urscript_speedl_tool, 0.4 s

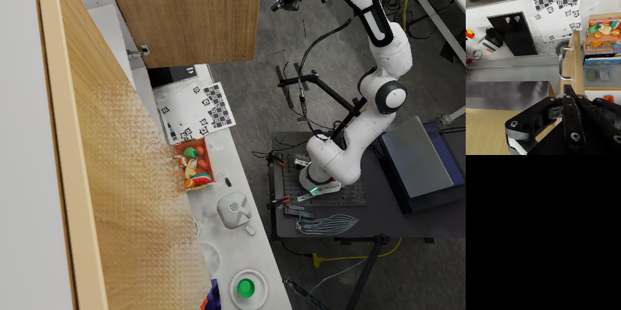R 151 764 835, -70 71 -5, 13 6 -99, 0. Camera 1474, 0 94 33, 100 0 0

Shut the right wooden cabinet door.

speedl(in_tool([-0.021, -0.077, 0.090, -0.05, -0.10, -0.06]), a=5)
rq_move(254)
